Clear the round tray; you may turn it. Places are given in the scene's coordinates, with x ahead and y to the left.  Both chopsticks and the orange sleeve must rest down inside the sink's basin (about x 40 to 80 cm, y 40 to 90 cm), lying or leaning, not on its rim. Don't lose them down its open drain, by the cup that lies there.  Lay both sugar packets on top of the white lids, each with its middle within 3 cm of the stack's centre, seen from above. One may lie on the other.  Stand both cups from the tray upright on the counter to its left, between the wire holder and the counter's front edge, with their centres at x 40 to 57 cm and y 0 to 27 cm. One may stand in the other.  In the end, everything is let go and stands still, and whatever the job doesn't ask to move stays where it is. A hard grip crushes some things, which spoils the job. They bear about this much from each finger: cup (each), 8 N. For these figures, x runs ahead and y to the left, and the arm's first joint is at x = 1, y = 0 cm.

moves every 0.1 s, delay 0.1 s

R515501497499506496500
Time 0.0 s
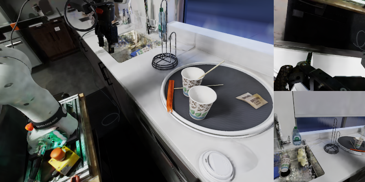C542 R457563383476596487440496580084e376466330

R530503495499513492500
R543504491498519488500
R550505487497522487500
R537503489497516491500
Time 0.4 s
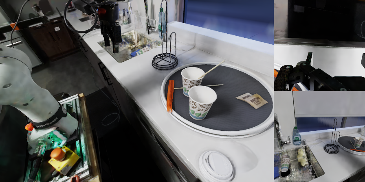C542 R465564382482598490450500586084e376466331

R538502490497516491500
R542501491497518490500
R534499492498514491500
R538500491497516491500
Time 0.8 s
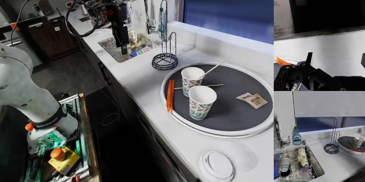C542 R475565380490599491465505593084e379465333

R543501491497518489500
R535500492497514492500
R538501492497515491500
R542501491497518490500
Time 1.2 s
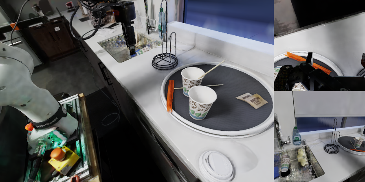C542 R485566378498600491480508598084e382465335

R534500493497514492500
R538501492497515491500
R543502491497518490500
R550502490496521488500
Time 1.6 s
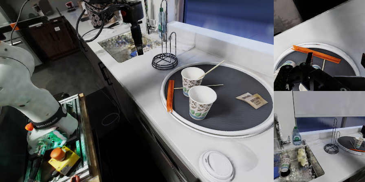C542 R495567376506599490496510599084e386465337

R553503489496522487500
R555504489497522487500
R555504490497523487500
R541502493498516491500
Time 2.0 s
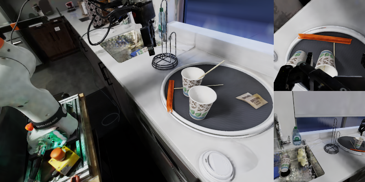C542 R509568373517597485518512598084e392465340

R541502493498516491500
R544501492498518489500
R536500493498514491500
R539502493498516491500
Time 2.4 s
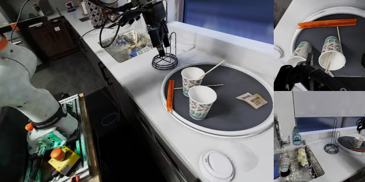C542 R518568371523595481534510594084e399465342

R544503492498518490500
R536501494498514492500
R538503494498514492500
R537502494498514492500
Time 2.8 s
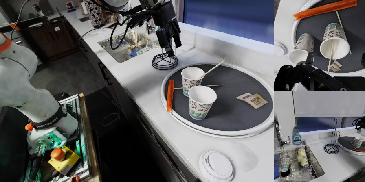C542 R528569369528593476549508587084e406466343

R537501494498514491500
R529501495499510493500
R526501496499509494500
R524500495499508495500
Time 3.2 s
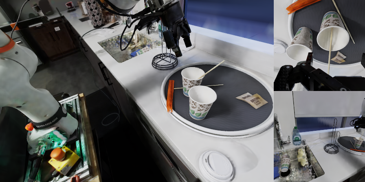C542 R537570367532590471560505580084e413468345

R523499495499507495500
R521500495499507496500
R519500495499506496500
R517500495498506496500
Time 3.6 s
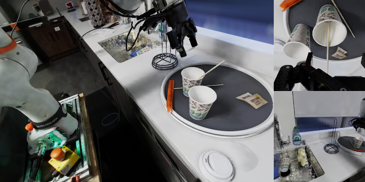C542 R541570367534589469565502576084e417469345

R516500494498506497500
R516499494498506497500
R513499494498505498500
R510498494498503499500
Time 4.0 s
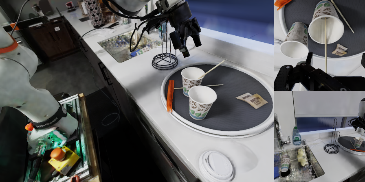C542 R545571367535588467569500573084e419470346

R507498494498502499500
R506498494
R505498494
R505498495
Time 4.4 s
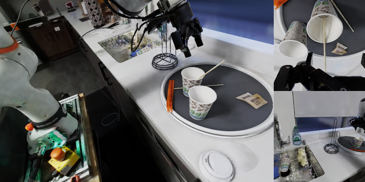C542 R546571367536587467569499572084e420471346

R504498495
R502499497
R501500498
hold
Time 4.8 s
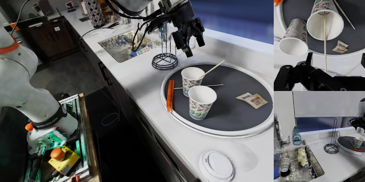C542 R547570365536587465570500572084e421471346

hold
hold
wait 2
R505508490497499497460
R511517480494498494460
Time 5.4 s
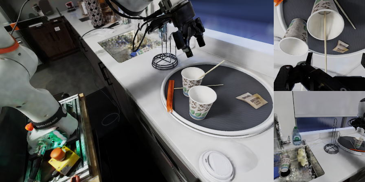C542 R547570365536586464570500571082e421471346

R511520478494498494463
R511525480496497494474
R510525485498497495484
R509522488499497495494
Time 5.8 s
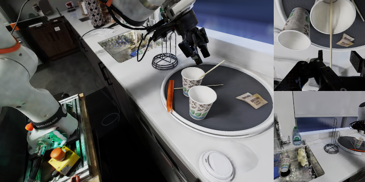C542 R551575358541581458570502572047e424472346

R506518492500497497500
R505515495501498498500
R504513497502498499500
R504511499502498499500
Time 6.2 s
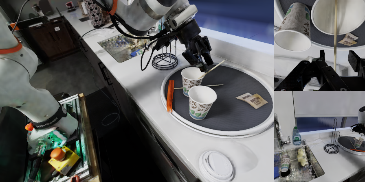C542 R554580354543579456569502572044e427474346

R505511500502498499500
R505511500503498499500
R506511500503498499500
R507510500503498499500
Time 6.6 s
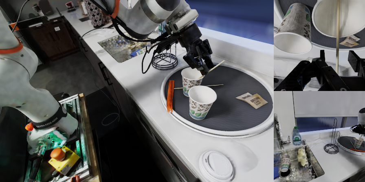C542 R554583352543578456569502572044e429475346

R506507501502498499460
R505505503502498499460
R504503504502498499460
R503502505502498499468
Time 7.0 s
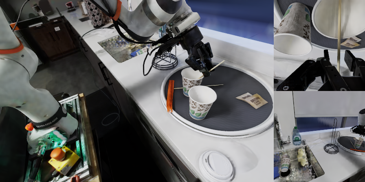C542 R555584351543578456569502572026e430476346

R502502505502498499478
R501502503502498499488
R500502502
R499502501
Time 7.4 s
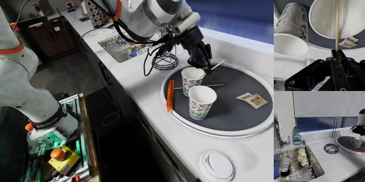C542 R556584352545579458568501573004e430476346

R498502500
R497502500
R497502500
R497502500
R497502500
R497502500
R497502500
R497502500
R497502500
R497502500
R497502500
R497502500
R497502500
R500478497
R503455495
R506432493
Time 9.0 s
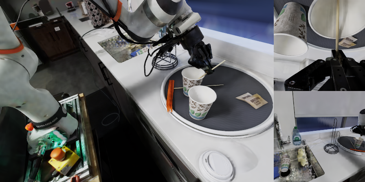C542 R557584352546579459568499573004e430475346

R508415491
R505412493
R502418497
R490439510500497505496
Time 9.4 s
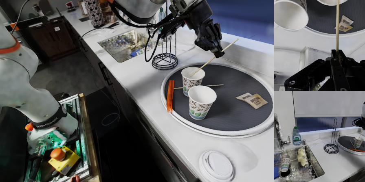C542 R559566350547578459568498573004e424472344

R480458523502495508496
R471480532503494510496
R467493537504493510496
R463501538504493510496
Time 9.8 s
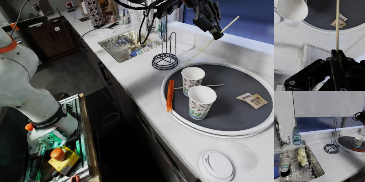C542 R556552356546581463565498576004e417469344

R469501528502494508496
R467500527502494508496
R465500529503494509496
R461500534503493509496
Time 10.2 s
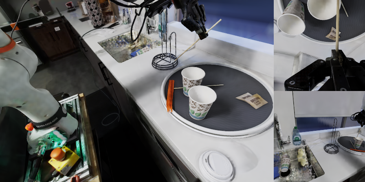C542 R549555365543585468561499579004e414468345

R467498527502494508496
R466498528502494508496
R465499530503494508496
R462501534504493509496
